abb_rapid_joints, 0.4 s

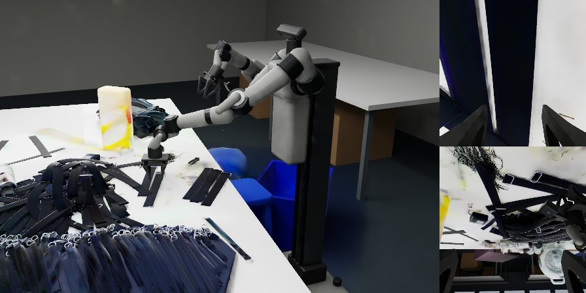R joints 51 77 111 -142 15 -66 -85, 278 -258 318, 57 0 -82, 4 100 3, 89. L joints -48 -16 -47 -35 -47 14 -74, 545 -76 38, 0 0 -100, -92 40 0, 45. Camera 951 1681 823, -34 -88 -34, -93 36 0
T_ROB_R: MoveAbsJ [50.8,76.6,111.0,-141.5,15.4,-66.5,-85.1], vmax, fine, tool0;
T_ROB_R: g_MoveTo 89.1;
T_ROB_L: MoveAbsJ [-48.2,-16.4,-46.9,-35.3,-47.4,14.3,-73.6], vmax, fine, tool0;
T_ROB_L: g_MoveTo 45.5;

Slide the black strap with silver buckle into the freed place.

T_ROB_R: MoveAbsJ [50.9,76.1,111.0,-141.9,15.1,-66.6,-84.8], vmax, fine, tool0;
T_ROB_L: MoveAbsJ [-46.2,-18.2,-44.0,-33.4,-51.9,13.7,-72.8], vmax, fine, tool0;
T_ROB_L: g_MoveTo 46.6;
